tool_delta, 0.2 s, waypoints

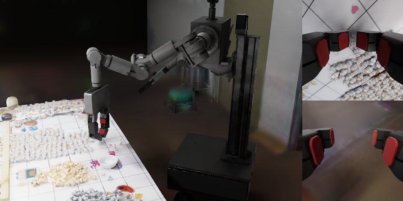R -67 895 2746, -68 68 29, 35 -5 94, 106. L -275 831 1674, 1 100 -1, -43 0 -90, 3. Base. Head 52 37. Camera 855, 0 34 94, 100 0 0

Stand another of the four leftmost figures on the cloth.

R500500500500500500500 L498500495500500500497 B500500500 E499500
